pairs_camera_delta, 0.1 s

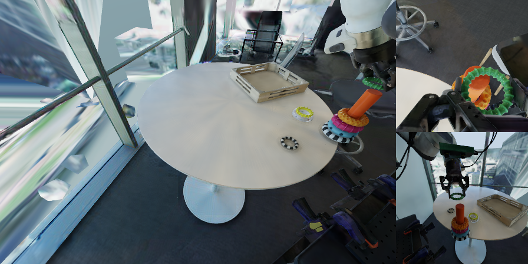R 528 -146 462, 69 48 55, 10 69 -72, 62. Camera 461, 1 -69 -72

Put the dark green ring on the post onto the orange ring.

position x=+19 y=-4 z=+7 rotation rx=+2.2 ry=+4.1 rz=+3.0 grip=-41
